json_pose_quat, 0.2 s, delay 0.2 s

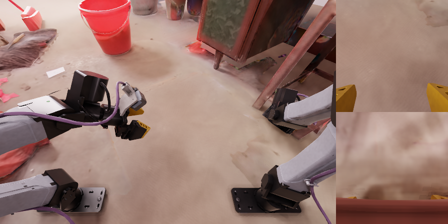R 313 -508 25, 39 -67 -63, -84 -54 4, 71. L 200 81 173, 27 -77 -57, -93 -37 5, 69. Camera -87 0 563, 63 0 -77, 0 -100 0
{"right": {"position": [0.313, -0.508, 0.025], "rotation": [0.223, 0.797, -0.425, 0.367], "gripper": 0.071}, "left": {"position": [0.200, 0.081, 0.173], "rotation": [0.279, 0.740, -0.489, 0.368], "gripper": 0.069}}

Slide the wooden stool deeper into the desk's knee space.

{"right": {"position": [0.339, -0.556, 0.050], "rotation": [0.221, 0.750, -0.443, 0.439], "gripper": 0.070}, "left": {"rotation": [0.280, 0.740, -0.489, 0.368], "gripper": 0.070}}
